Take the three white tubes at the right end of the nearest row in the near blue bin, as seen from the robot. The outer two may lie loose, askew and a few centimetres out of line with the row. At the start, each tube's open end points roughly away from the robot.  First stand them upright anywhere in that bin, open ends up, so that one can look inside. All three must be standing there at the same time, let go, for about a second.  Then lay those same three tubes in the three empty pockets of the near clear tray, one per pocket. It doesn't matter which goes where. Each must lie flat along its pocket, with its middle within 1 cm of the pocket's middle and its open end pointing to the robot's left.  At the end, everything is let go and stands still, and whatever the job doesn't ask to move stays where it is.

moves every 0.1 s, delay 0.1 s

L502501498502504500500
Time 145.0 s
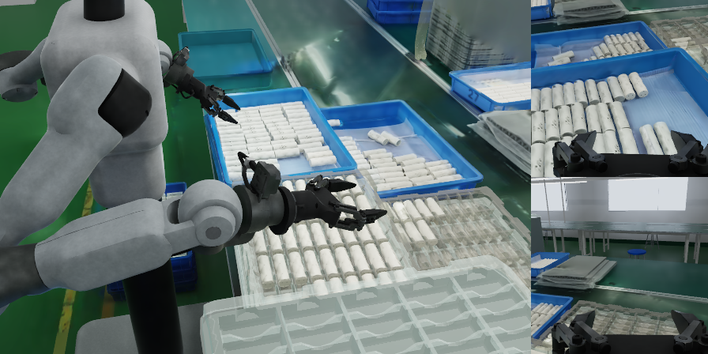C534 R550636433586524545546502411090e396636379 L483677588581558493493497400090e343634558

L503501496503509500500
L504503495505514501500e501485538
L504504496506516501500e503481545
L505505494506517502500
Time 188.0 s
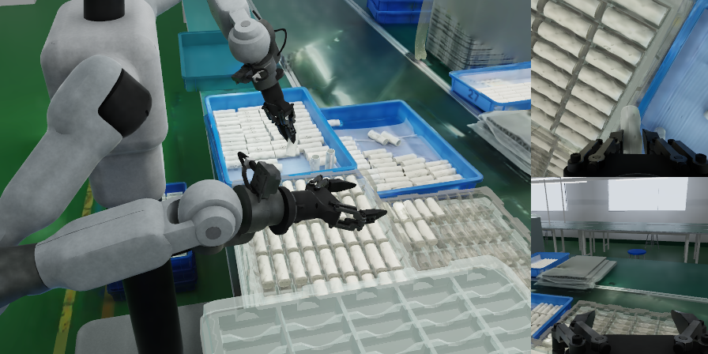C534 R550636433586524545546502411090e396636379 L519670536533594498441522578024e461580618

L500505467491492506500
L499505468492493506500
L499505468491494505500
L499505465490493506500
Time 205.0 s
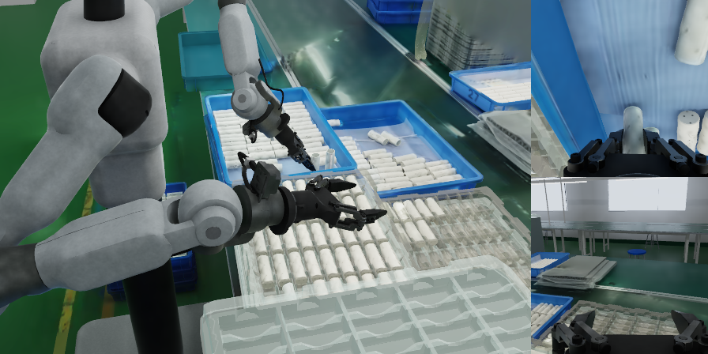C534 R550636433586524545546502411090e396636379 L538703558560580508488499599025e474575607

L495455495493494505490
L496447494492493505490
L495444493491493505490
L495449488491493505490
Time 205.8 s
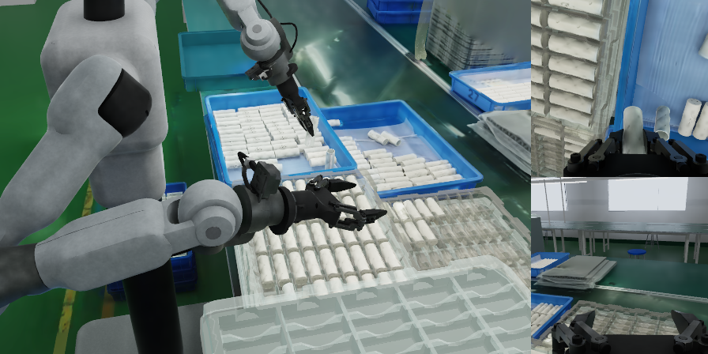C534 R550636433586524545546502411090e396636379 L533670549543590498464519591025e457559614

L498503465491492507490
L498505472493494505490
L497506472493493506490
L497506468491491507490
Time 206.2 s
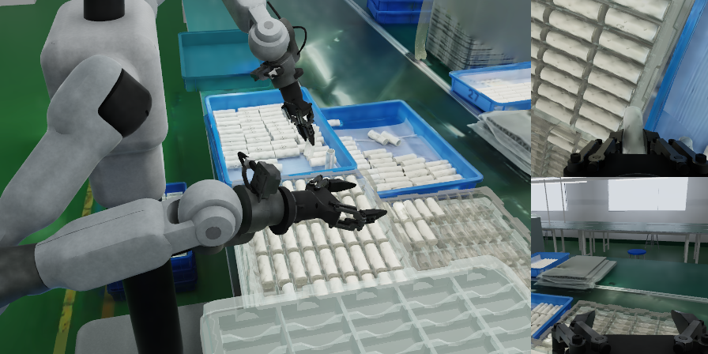C534 R550636433586524545546502411090e396636379 L531670535534593491451526583025e464561610

L498505472493494506490
L498505472493494506490
L497506468491492507490
L497506472492493506490
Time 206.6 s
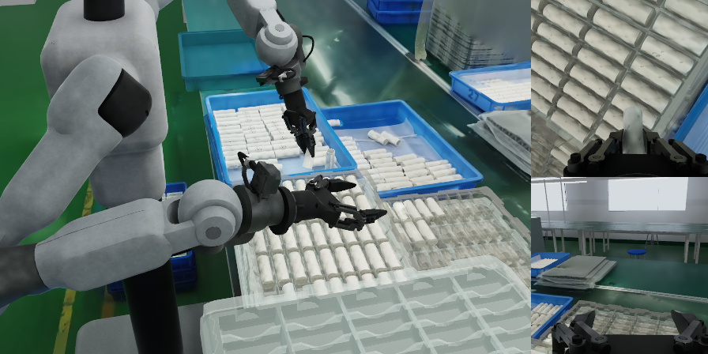C534 R550636433586524545546502411090e396636379 L530672523527595483440530574025e471565607

L498505472492493506490
L497506467491492507490
L498505472493493506490
L497506472493493506490
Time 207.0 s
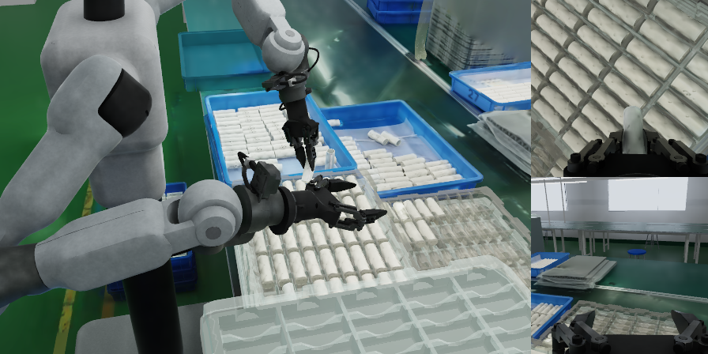C534 R550636433586524545546502411090e396636379 L529673511520594474429532563025e477570604

L497506467491492507490
L497506471492494506490
L498505472493493506490
L497506467492491507490
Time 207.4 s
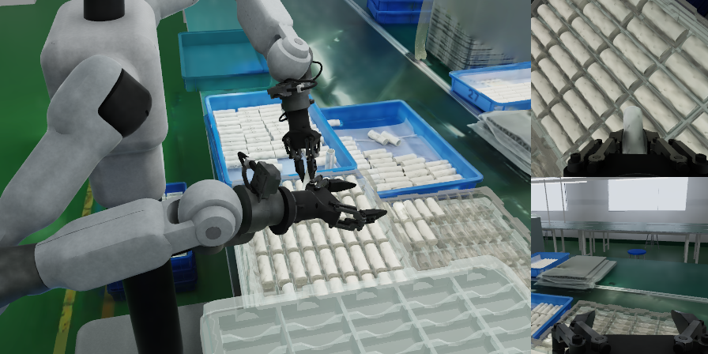C534 R550636433586524545546502411090e396636379 L528675499515593465421532552025e481577601

L496505471492493506490
L496506472492493506490
L497506468491492507490
L496506471493494506490e510511488
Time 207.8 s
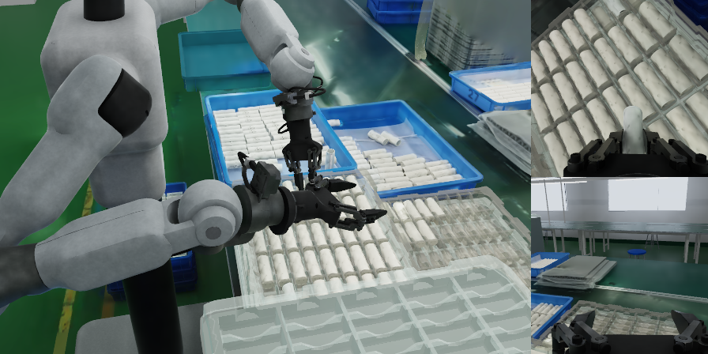C534 R550636433586524545546502411090e396636379 L527677486511589456413530538025e485585597

L497506472493493506490e509509488
L497506469492492507490
L496506473493493506490
L497506472492493506490
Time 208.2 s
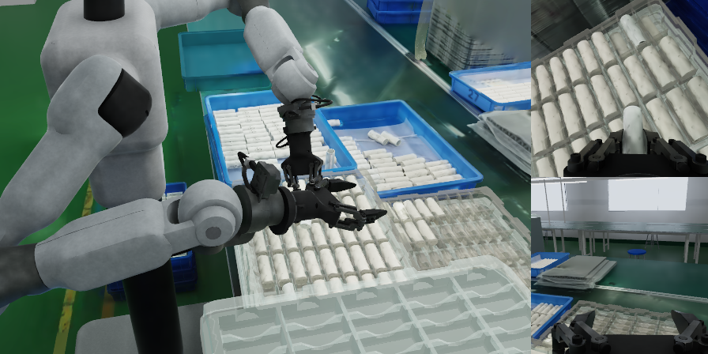C534 R550636433586524545546502411090e396636379 L526678474509584447407526525025e489591592

L496506466491492508490e509510485
L495507472493493507490e510501484
L497506474494494505490
L498506470492492507490
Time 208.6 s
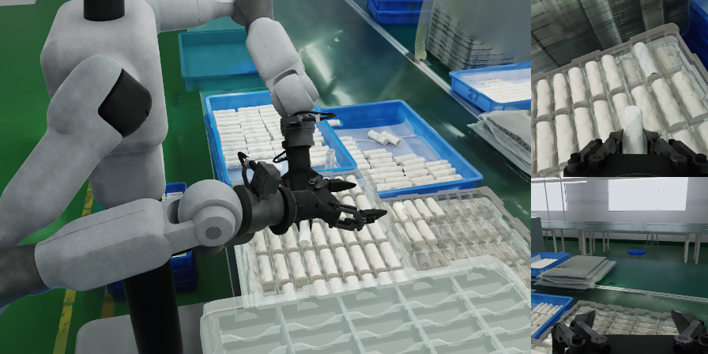C534 R550636433586524545546502411090e396636379 L525680461507578438403519512025e492595587

L495507471492493507490e507509485
L496506472492493506490e508503484
L498506474494493505490
L496507475494494506490
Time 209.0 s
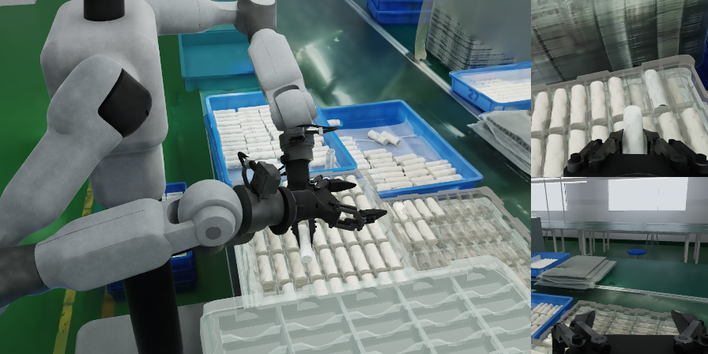C534 R550636433586524545546502411090e396636379 L524681449508571430401511500025e494599582

L496505485496497504490e505499489
L498503488496497503490e506492489
L500504489497497502490
L498505488498497503490
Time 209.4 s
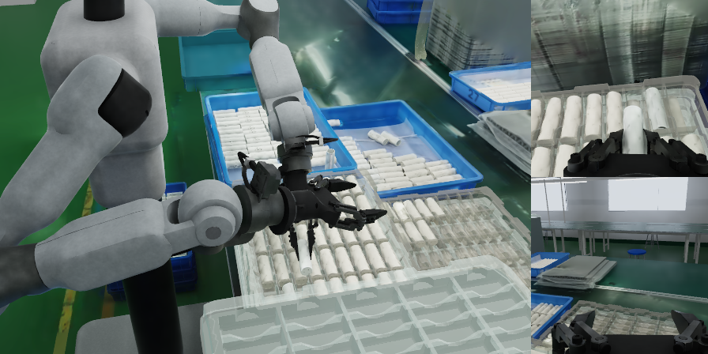C534 R550636433586524545546502411090e396636379 L523682442509566425400505493025e496601577

L497504489498498503490
L498502491498498502490e504498492
L499502493498498502490e504494493
L498503495
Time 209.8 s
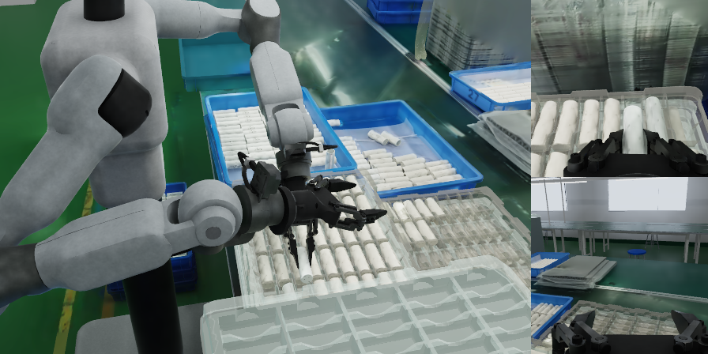C534 R550636433586524545546502411090e396636379 L522683438509564423401501489025e497603575

L500503496499499501490
L499502495498498501490
L498503494
L497502495e503495494
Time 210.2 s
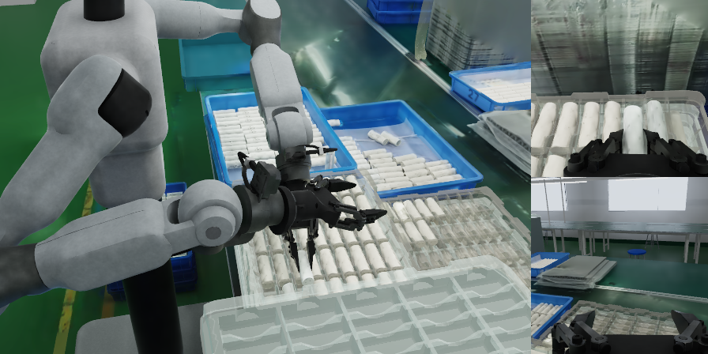C534 R550636433586524545546502411090e396636379 L523684436510562423401500487025e497603573

L497501497e503493495
hold
hold
hold
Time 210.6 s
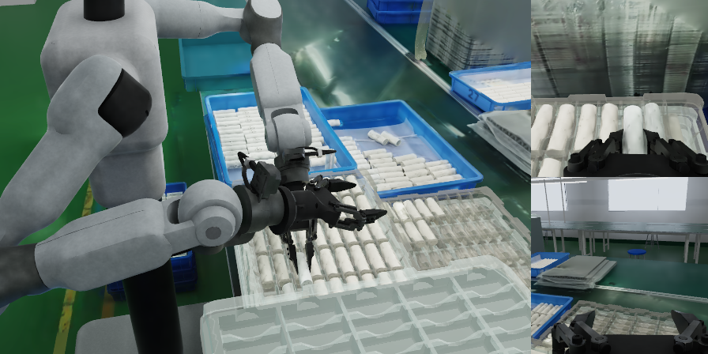C534 R550636433586524545546502411090e396636379 L522684435510562422401500487025e498602571

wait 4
L501502493499500501490
L503505485
L502509480
L502509481
L502507487
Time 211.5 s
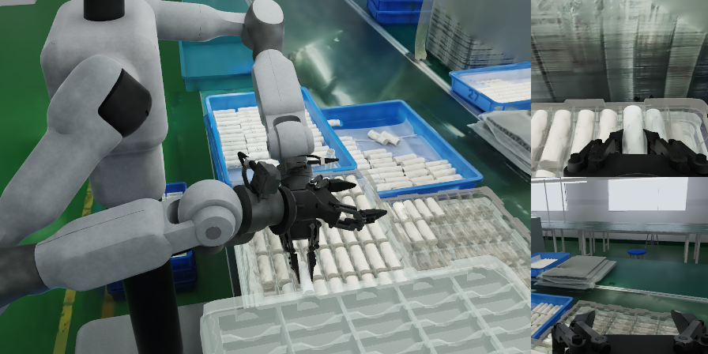C534 R550636433586524545546502411090e396636379 L523686430509562422401499488025e499604567

L502508491e503500488
L502509493e503500489
L502509495
L501508498
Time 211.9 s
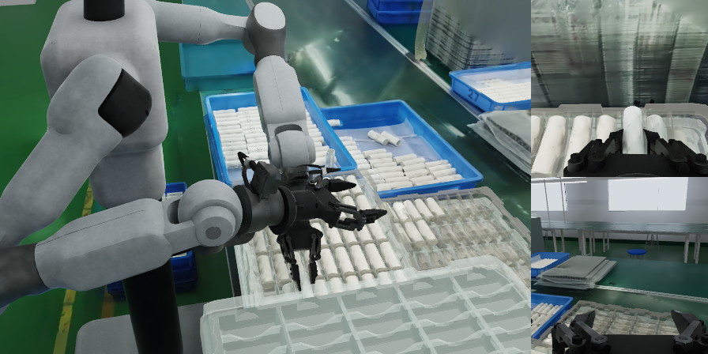C534 R550636433586524545546502411090e396636379 L524689426509561422401499487025e500605562

L499506498
L499507499
L499507499
L498507499
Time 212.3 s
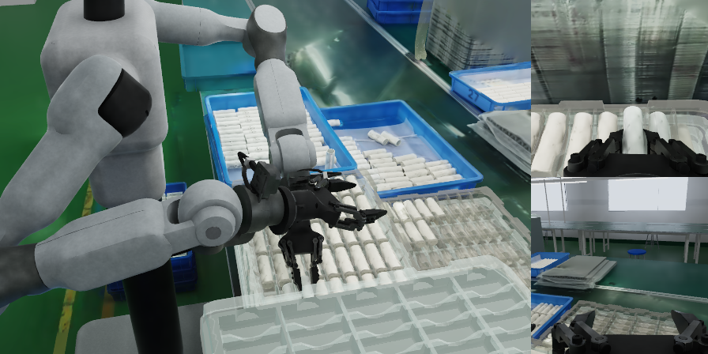C534 R550636433586524545546502411090e396636379 L524691425510562422401499487025e500606561

L499505499
L499505500
L498504500500501500514
L498503499500501501506
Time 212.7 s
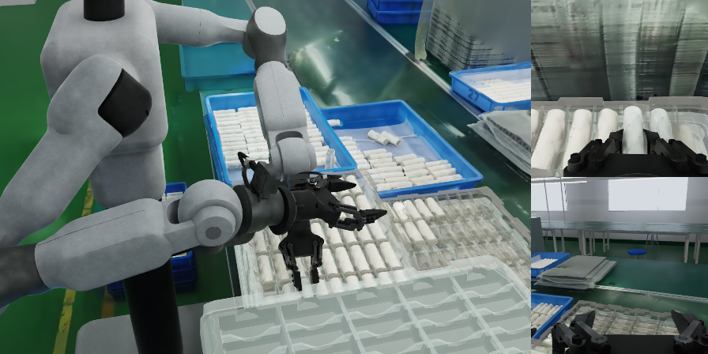C534 R550636433586524545546502411090e396636379 L524693425510562422401499487026e500607560

L499501499
hold
hold
hold
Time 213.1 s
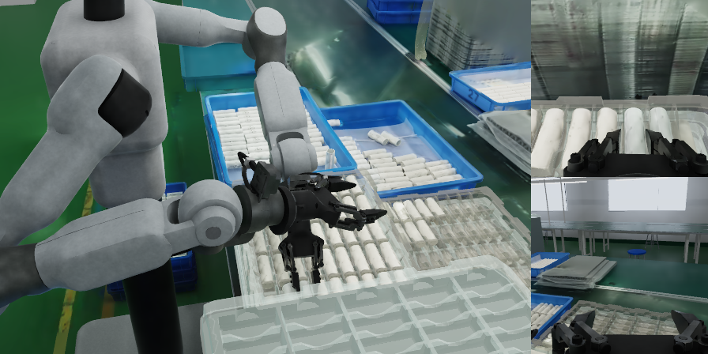C534 R550636433586524545546502411090e396636379 L524693425509562422401499488031e500606561

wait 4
L499493505
L498486509501500499500
L500480519503501497500
L500477524504503496500
L503479530506505495500
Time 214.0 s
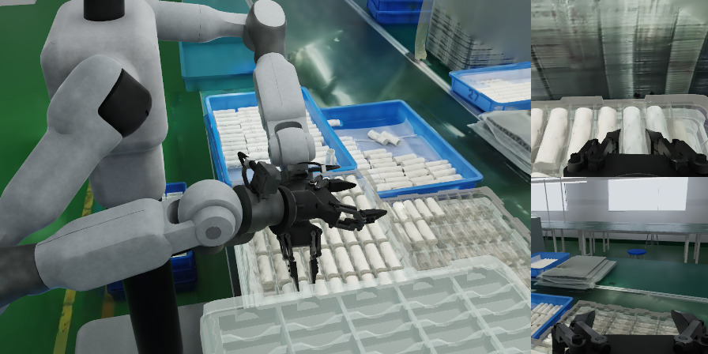C534 R550636433586524545546502411090e396636379 L523688430509564424401501489031e500602565

L503483533508507494500
L503489527507506495500
L503492528508506495500
L503494533510508493500e495481515
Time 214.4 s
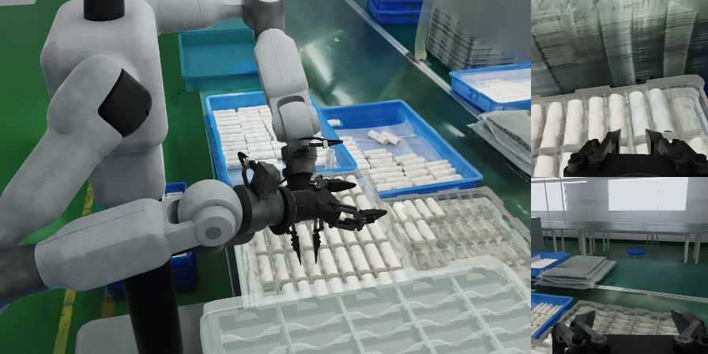C534 R550636433586524545546502411090e396636379 L524682442507571430400508498031e499590571

L506493531509507493500e494485515
L504494529508506495515
L504495533510508493515
L505498531509507494511
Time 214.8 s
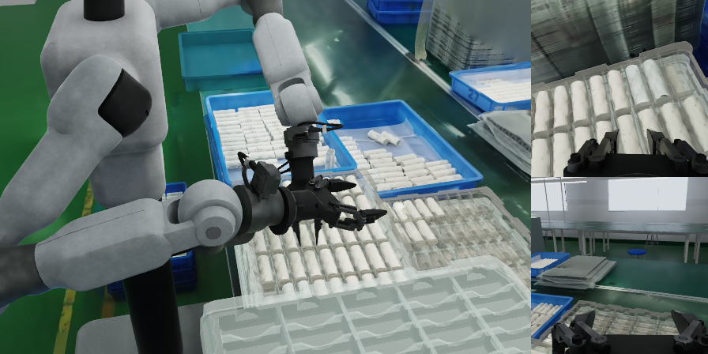C534 R550636433586524545546502411090e396636379 L526680454507579439402516510039e498582575

L504499531509507494500
L504500535510508493500
L504499531509506494500e493485509
L504499531509506494500e493487509
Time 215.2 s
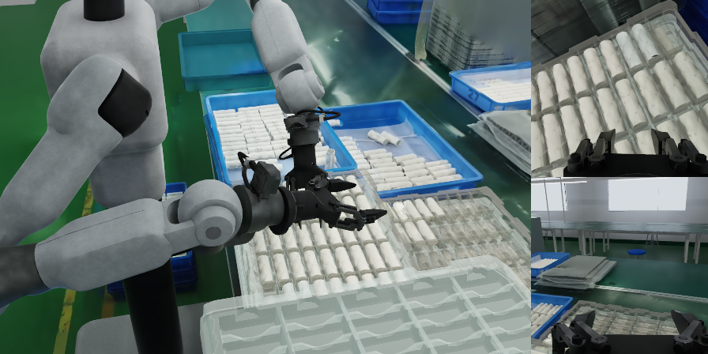C534 R550636433586524545546502411090e396636379 L528680467508586450405523523045e495572577

L503499533510508494500
L504498530508507494500
L504499531508507494500
L503500536510508494500
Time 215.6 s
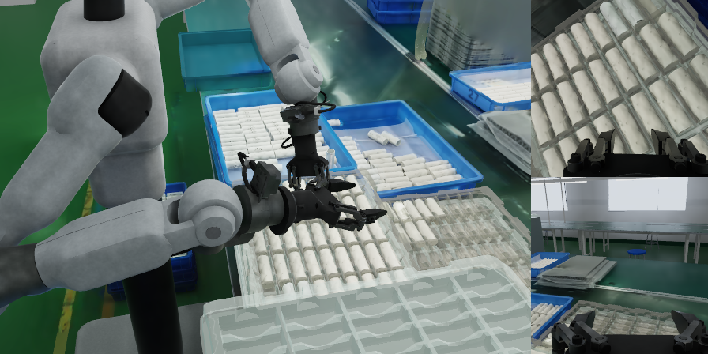C534 R550636433586524545546502411090e396636379 L529680479511591460411527536045e493566579

L503499530509506494500
L503499530509506494500e493490507
L503500535510508494500e492490508
L504500530508506495500
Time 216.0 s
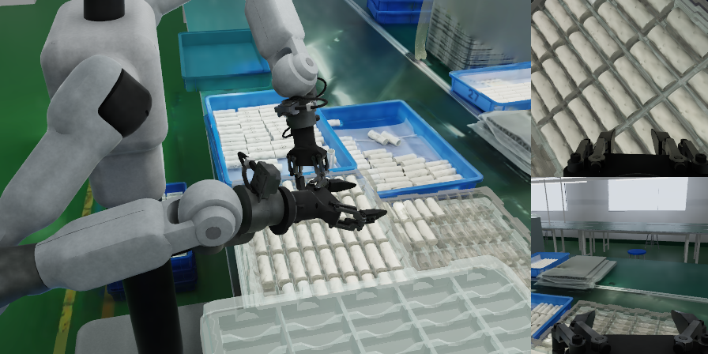C534 R550636433586524545546502411090e396636379 L531680492516594471417529549045e490560581

L503499530509507494500
L503499535510508494500
L502499530509507495500e492491507
L503500531509507495500e492494508
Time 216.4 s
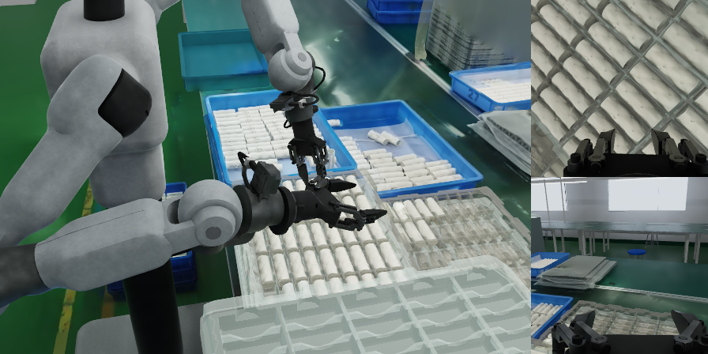C534 R550636433586524545546502411090e396636379 L533680505522596482426528561045e487554582

L502500533510508494500
L502499530509506495500
L502499531508506494500
L503500535510508493500e491492507
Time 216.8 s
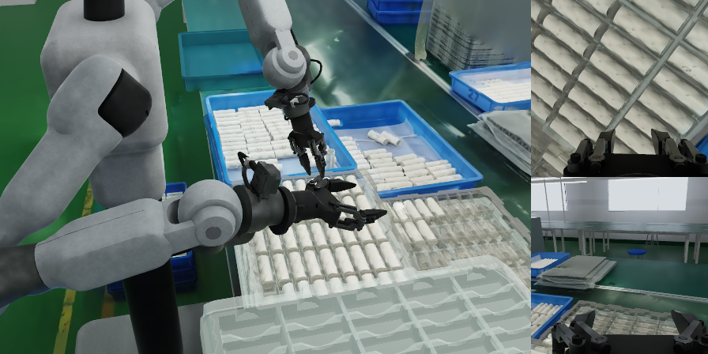C534 R550636433586524545546502411090e396636379 L535680517528596492434526571045e484551583

L501500531509507495500e492495508
L501501529508506495500
L503501534510508494500
L501502531509507495500
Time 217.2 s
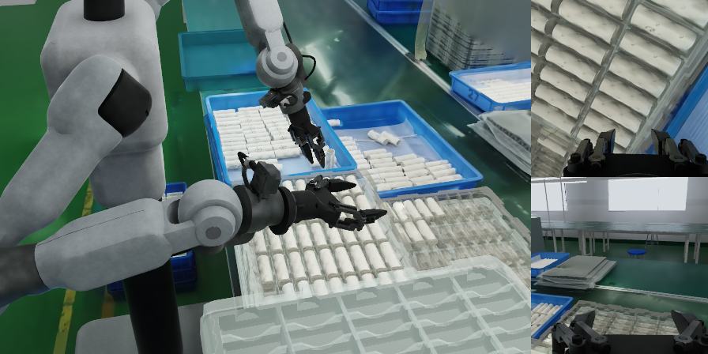C534 R550636433586524545546502411090e396636379 L536680530537593501445521581045e482548585

L502504530509506495500e496498504
L503507533510507494500e498502505
L500509530508506496500
L499511529508507496500
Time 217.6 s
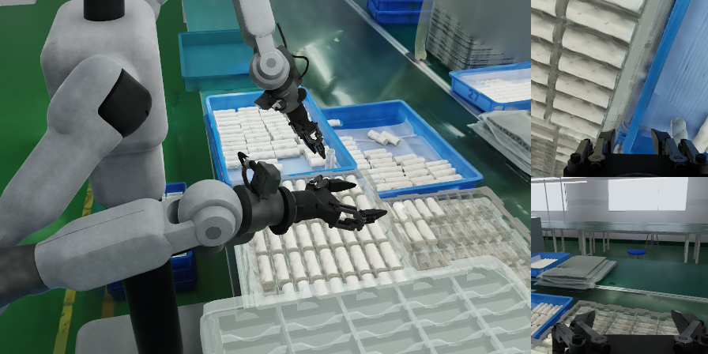C534 R550636433586524545546502411090e396636379 L538682542545589510455513588045e480547585

L502510530509507494500
L499511529508506496500e502508505
L497508517505504498500e499509510
L498507515504502498500
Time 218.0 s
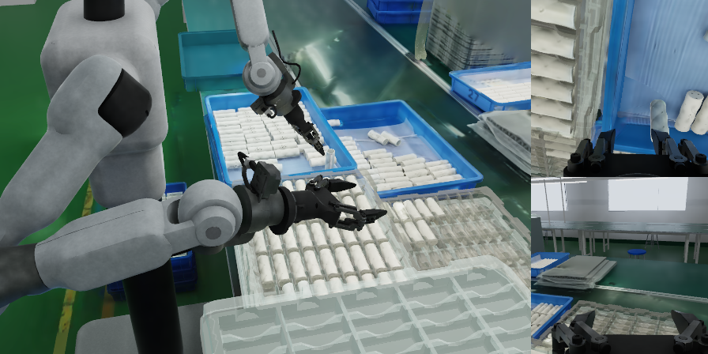C534 R550636433586524545546502411090e396636379 L540685553553584515464506593045e481548585

L499506513504503498500
L499507514504503499500
L500505511503503499500e498508510
L500504509502502498500e497510513
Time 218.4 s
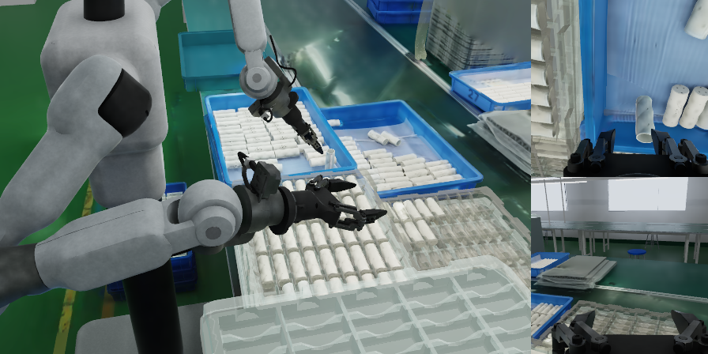C534 R550636433586524545546502411090e396636379 L540688559556581517468502595045e482550587

L499503508501501499500
L499503506502502499500
L500502506
L499503505502501500500e497508511
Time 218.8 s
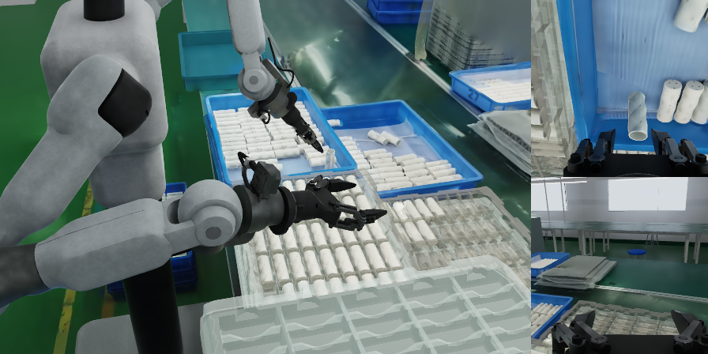C534 R550636433586524545546502411090e396636379 L540688562558579518470500595045e481553590

L500502505502502499500e495510513
L499503504
L499502503
L499501502
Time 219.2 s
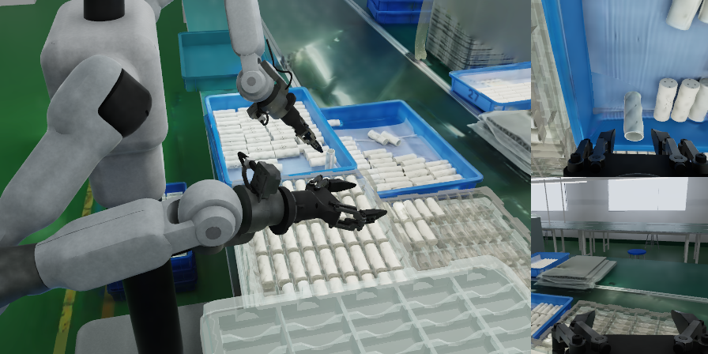C534 R550636433586524545546502411090e396636379 L540689563559578519472498596045e480555592

hold
hold
L504508502
L508516503
L511522504
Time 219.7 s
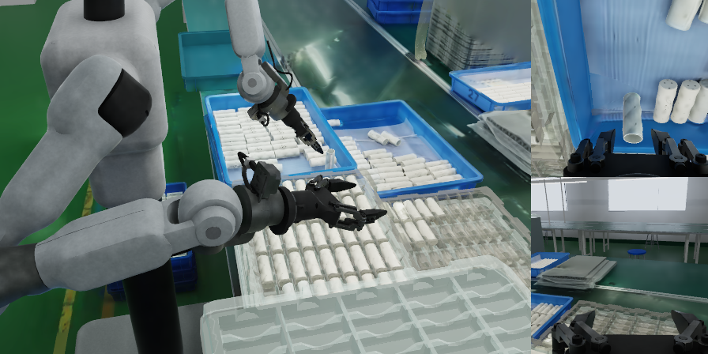C534 R550636433586524545546502411090e396636379 L541691564559579519472499596045e481557593

L512521504e505525508
L509515503e501522511
L507512503
L507510501
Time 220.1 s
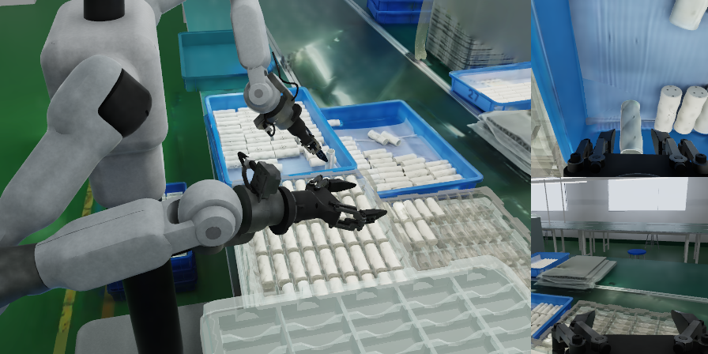C534 R550636433586524545546502411090e396636379 L545699565559579519472498596045e483565595

L507510501
L506508500e498514508
L504505499e496513510
L502504501
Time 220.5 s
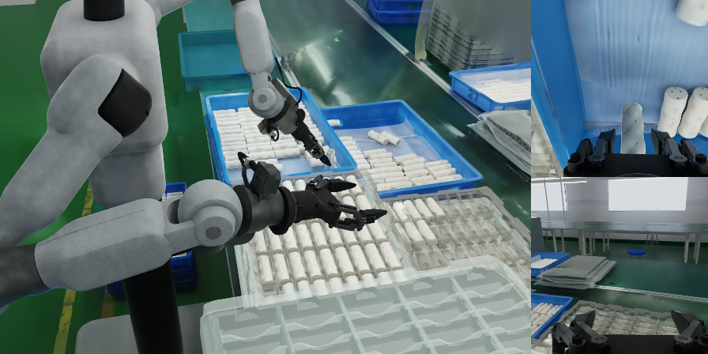C534 R550636433586524545546502411090e396636379 L547702566559578519472498596045e483570596

L503504500
L504504501
L503504500e497510507
L503503499e496511508
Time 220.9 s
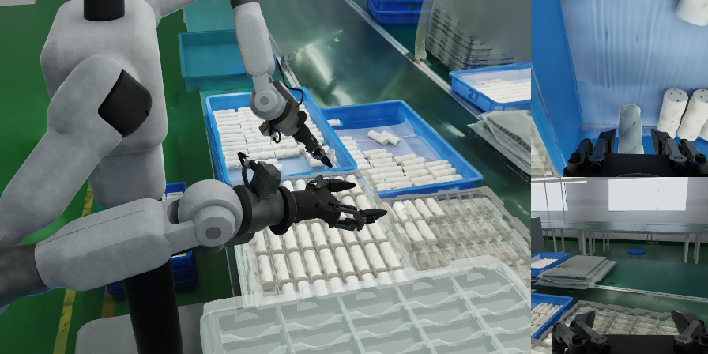C534 R550636433586524545546502411090e396636379 L549704566559578519472498596045e483572597

L502504501
L502502500500500500472
L501501500500500500472
L500500499500500500480
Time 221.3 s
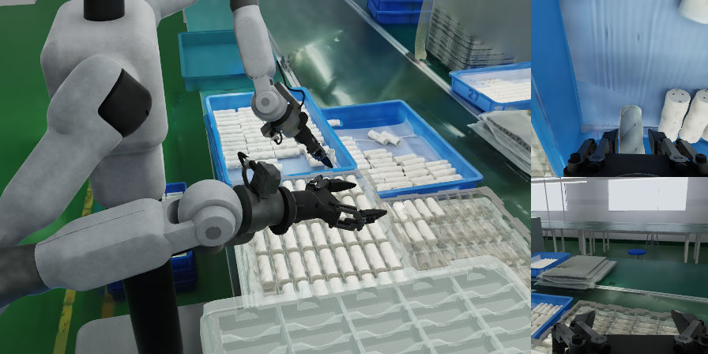C534 R550636433586524545546502411090e396636379 L549705567559578519472498596031e482574599

L500500499500500500494
L500500499500500500494
L500500499500500500494
L500500499500500500504
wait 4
L499488499498498501500
L499477497496497503500
L500461493494495504500
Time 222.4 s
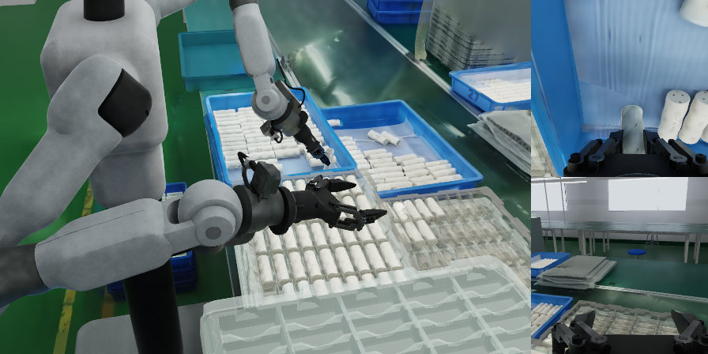C534 R550636433586524545546502411090e396636379 L548703566557580518470499595024e481573600

L498453489492493505500
L498448483490492505500
L496448480489492506500
L494458472489491506500
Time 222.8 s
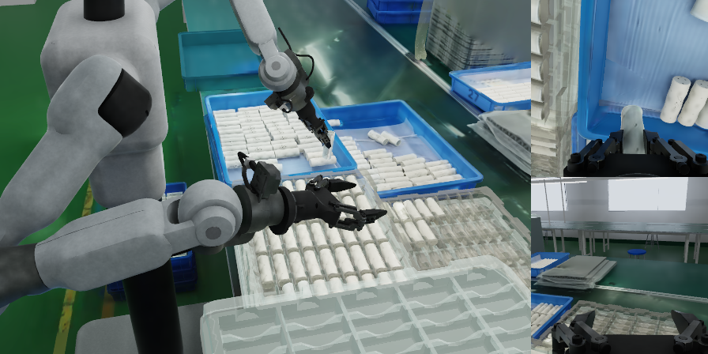C534 R550636433586524545546502411090e396636379 L546685561547587514459507591024e473562604

L493468467489491506500
L490484463489492507500e501503500
L492493464490492506500e507508498
L492500470492493505500
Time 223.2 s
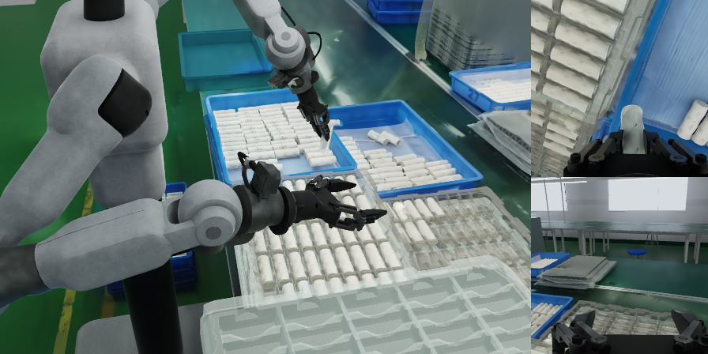C534 R550636433586524545546502411090e396636379 L542675548537593506446516583024e470560605

L492501470492494505500
L491502468491493506500
L491502469492493506500
L491502469492493506500
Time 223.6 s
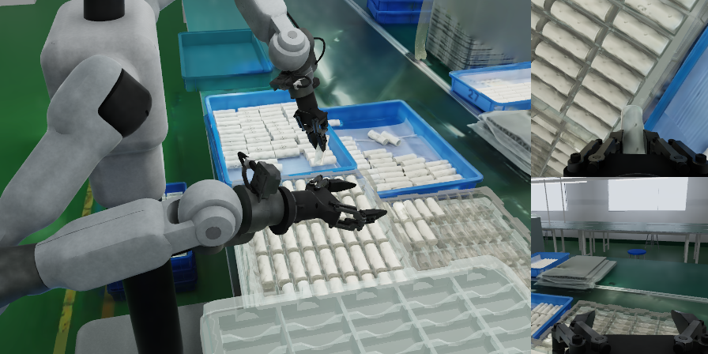C534 R550636433586524545546502411090e396636379 L538676535528596497436521574024e474563603

L491502467491493506500
L492502469492493505500
L491502468492493505500
L490502466491493506500
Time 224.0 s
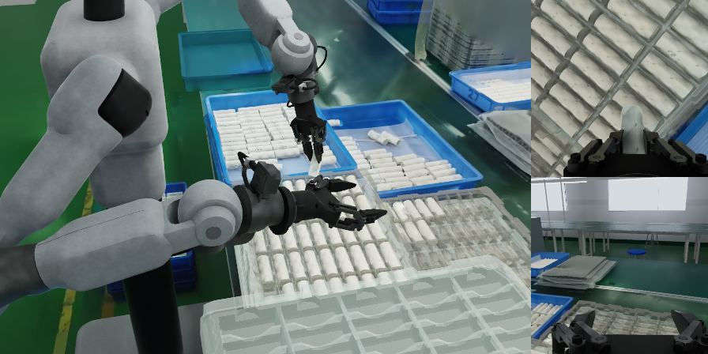C534 R550636433586524545546502411090e396636379 L534677522520597489427523564024e478568601

L491502468491493506500
L492502468491493506500
L491502466491493506500
L492502469491493505500
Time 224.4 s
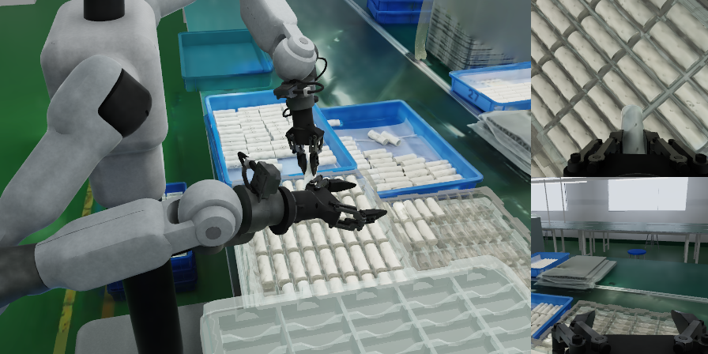C534 R550636433586524545546502411090e396636379 L530678509513597478418523553024e482574599

L492502469491493505500
L491503467491492506500e509512492
L491502467492493506500e509509490
L491502469492493506500
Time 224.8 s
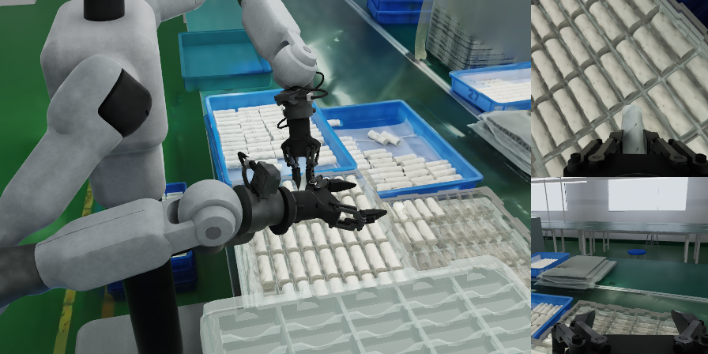C534 R550636433586524545546502411090e396636379 L525679495508594467411522541024e485580597

L491502467491492506500
L491503469492493506500
L491502468492493506500e507509490
L491502467491492506500e507506490
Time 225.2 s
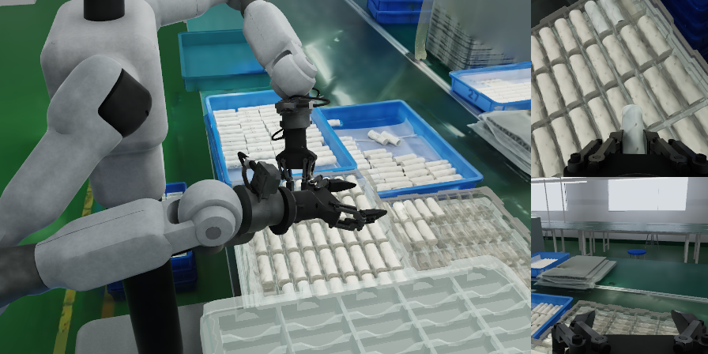C534 R550636433586524545546502411090e396636379 L521680482503590456406517529024e488587594

L491503471492493505500
L490504471492493505500
L490503467491493506500e507511489
L490503468491493506500e508504487
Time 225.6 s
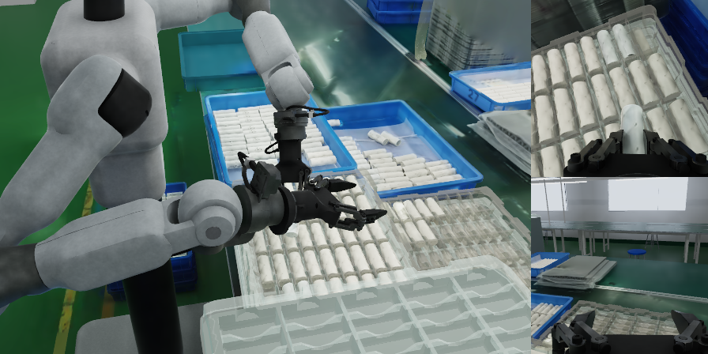C534 R550636433586524545546502411090e396636379 L517680469501584445402512516024e490593590

L492503471493493505500
L491503469492493506500
L489503468492493506500
L491503469491492506500e507506485
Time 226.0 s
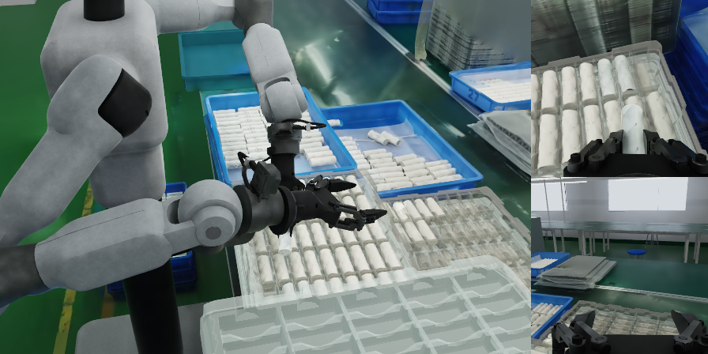C534 R550636433586524545546502411090e396636379 L513681456501577436400505505024e493598585

L490502468491493506500e509499483
L493504475494494505500
L496503485496496503500
L496502486496497503500e505496490
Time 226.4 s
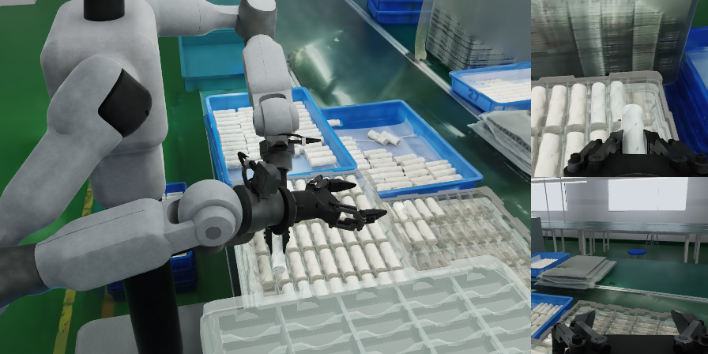C534 R550636433586524545546502411090e396636379 L509682444501569428400497495024e495601580

L498500485496496503500e507491488
L498502488497497502500
L499502491498497501500
L498502492498497501500e503499493
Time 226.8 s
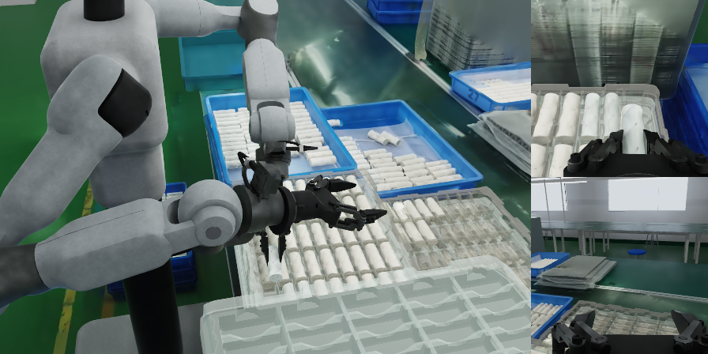C534 R550636433586524545546502411090e396636379 L507683438502565424401492491024e496601576

L498500492498498501500e504495493
L499501495499499501500
L500501496
L501501496498498501500
